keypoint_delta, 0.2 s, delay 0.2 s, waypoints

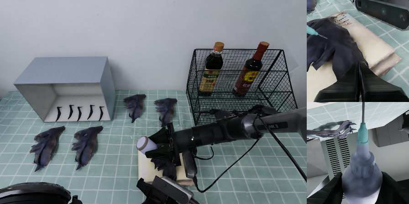R -6 438 234, -96 24 -10, 5 -19 -98, 43. L 56 526 172, 45 51 74, 86 -1 -52, 0. Camera 561, 1 72 69, 100 -1 0

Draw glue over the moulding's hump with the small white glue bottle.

R495502521503499505501514515 L500500500
